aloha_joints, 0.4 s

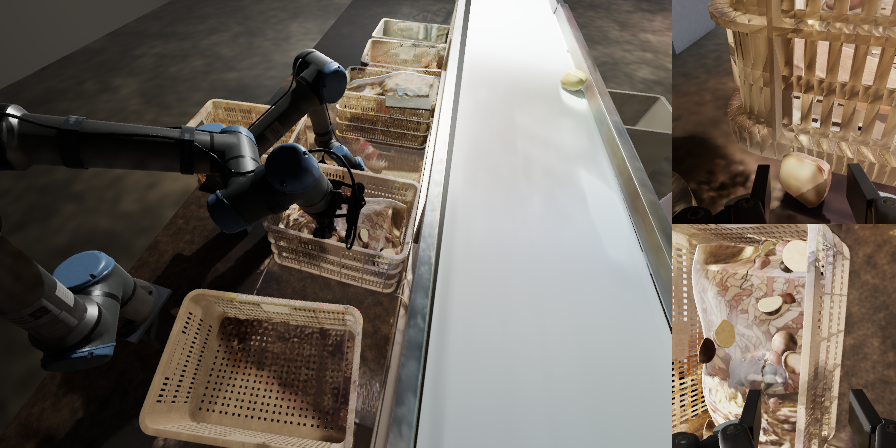R joints -56 -97 -103 -50 108 34, 526 19 535, 10 44 -89, 6 -90 -43, 51. L joints -36 -155 -102 -72 119 -165, 197 539 34, -83 -32 -46, -36 93 0, 44. Camera 670 -434 1122, -18 59 -79, 95 30 0
[-0.628, -2.713, -1.773, -1.251, 2.075, -2.873, 0.50, -0.974, -1.690, -1.790, -0.877, 1.882, 0.598, 0.58]

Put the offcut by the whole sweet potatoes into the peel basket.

[-0.624, -2.717, -1.782, -1.237, 2.079, -2.870, 0.49, -0.974, -1.690, -1.790, -0.877, 1.883, 0.598, 0.57]
